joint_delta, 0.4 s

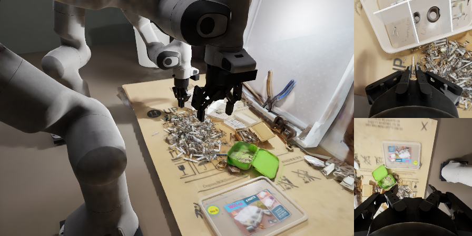R joints 0 -39 0 -153 0 112 45, 329 -303 302, -3 1 -100, -100 1 3, 85. L joints -36 16 22 -139 -13 153 -59, 481 200 60, 0 1 -100, 19 -98 -1, 11. Camera -20 -766 647, 38 76 -53, 90 -44 0

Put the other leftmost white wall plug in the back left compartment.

L493494502485498506499501
